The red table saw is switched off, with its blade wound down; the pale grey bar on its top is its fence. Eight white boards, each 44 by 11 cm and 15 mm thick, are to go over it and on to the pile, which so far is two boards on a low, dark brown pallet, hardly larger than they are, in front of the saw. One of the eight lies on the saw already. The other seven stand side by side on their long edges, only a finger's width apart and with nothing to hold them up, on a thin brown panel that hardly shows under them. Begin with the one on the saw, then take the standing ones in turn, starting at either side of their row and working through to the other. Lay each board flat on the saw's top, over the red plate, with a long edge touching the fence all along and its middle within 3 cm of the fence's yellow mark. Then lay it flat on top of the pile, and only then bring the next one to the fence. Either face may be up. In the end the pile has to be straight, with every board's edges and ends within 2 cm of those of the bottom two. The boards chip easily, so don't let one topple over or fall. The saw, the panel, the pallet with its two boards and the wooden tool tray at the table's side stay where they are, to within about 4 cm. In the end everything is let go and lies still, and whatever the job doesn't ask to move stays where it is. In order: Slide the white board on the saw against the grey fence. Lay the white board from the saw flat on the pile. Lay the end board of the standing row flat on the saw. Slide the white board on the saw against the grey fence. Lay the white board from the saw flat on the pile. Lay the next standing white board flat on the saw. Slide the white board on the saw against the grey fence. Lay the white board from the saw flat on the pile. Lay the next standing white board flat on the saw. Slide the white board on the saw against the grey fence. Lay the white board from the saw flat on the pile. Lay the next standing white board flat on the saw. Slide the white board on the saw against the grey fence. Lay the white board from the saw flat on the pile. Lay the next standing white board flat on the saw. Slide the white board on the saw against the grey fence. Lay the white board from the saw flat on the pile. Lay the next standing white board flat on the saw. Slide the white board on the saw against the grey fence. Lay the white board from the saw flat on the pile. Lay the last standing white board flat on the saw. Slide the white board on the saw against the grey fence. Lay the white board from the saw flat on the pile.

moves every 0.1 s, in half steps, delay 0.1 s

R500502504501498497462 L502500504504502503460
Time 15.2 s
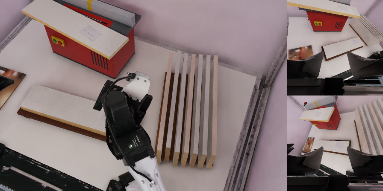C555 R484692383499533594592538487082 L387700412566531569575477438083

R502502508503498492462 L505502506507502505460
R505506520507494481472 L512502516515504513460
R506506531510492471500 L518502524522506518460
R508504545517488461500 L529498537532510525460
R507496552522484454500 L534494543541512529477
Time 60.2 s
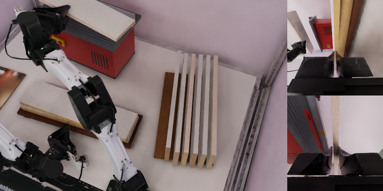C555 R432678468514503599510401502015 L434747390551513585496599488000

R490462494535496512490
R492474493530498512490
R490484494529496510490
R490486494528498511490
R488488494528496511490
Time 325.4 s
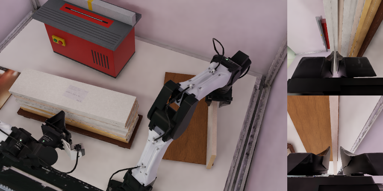C555 R566739411504593538599501486031 L433728391551515584493599486004

R504502503 L505460493
R502502504 L507458492502500495500
L507458492501500493500
L505462493
L503474496
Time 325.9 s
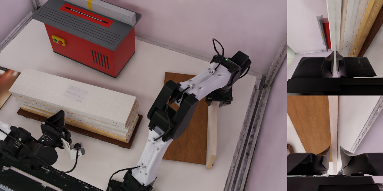C555 R567739411505592538599500486031 L434724390552514585497599485004

L500490500
L500502500503500507500
L500506500503500505500
L502506499
L502506499
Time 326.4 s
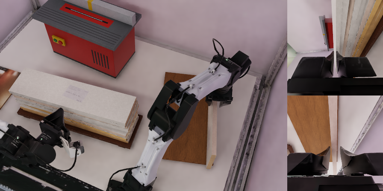C555 R567739411505592538599500486031 L434722390551513585496599487004

L502506499
L502506499
L502506499
L502506499
L502506499
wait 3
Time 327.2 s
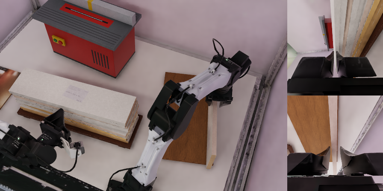C555 R567739411505592538599500486031 L434723390551513585495599487004

hold
R499500498500500500470
R499500498500500500470
R500500500500500500480
R502500499499500498486
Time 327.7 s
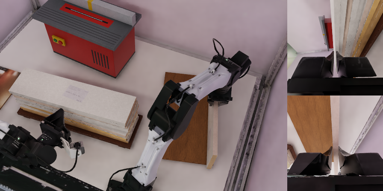C555 R567739411505592539599501486015 L434723390551513585495599487004

R502500499499500498486
R502500499499500498486
R504492503501500497490
R505486506503500496490
R504464513510500493490
R506444522514498489490
R498410528522498481490
R489376532528498471490
R472334534535496461490
R475344532535498463490
